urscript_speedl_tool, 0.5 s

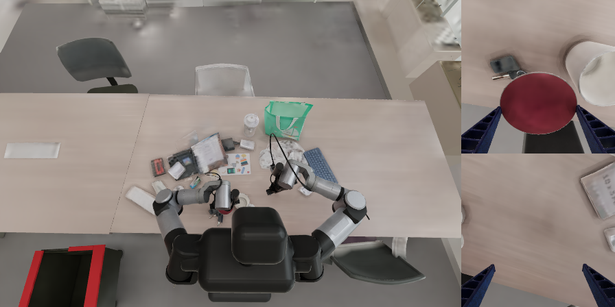R 273 1188 239, 0 100 0, 93 0 37, 103. L -26 1206 153, 1 100 0, 98 -1 22, 90. Camera 1358, 0 93 36, 100 0 0

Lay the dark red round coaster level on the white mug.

speedl(in_tool([-0.012, 0.073, 0.000, 0.01, -0.01, 0.04]), a=5) # right
rq_move(0) # right
speedl(in_tool([0.022, 0.170, -0.030, 0.00, -0.02, 0.08]), a=5) # left
rq_move(78) # left
